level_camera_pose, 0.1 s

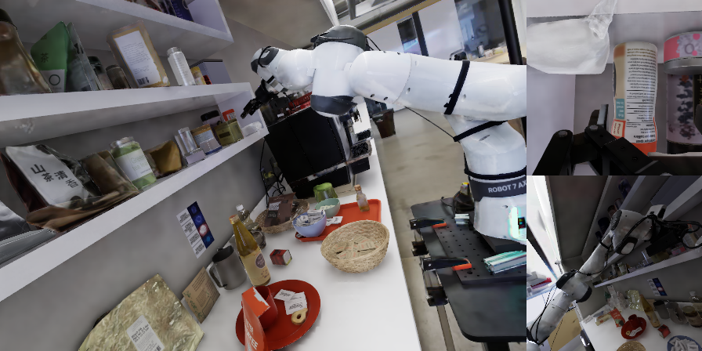R -75 -30 1289, -82 40 42, -45 1 -89, 80. Camera 552, -8 20 98, 93 37 0
R481492572418540542455501411080

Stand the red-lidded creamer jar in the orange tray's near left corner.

R471495579420541543453500412079
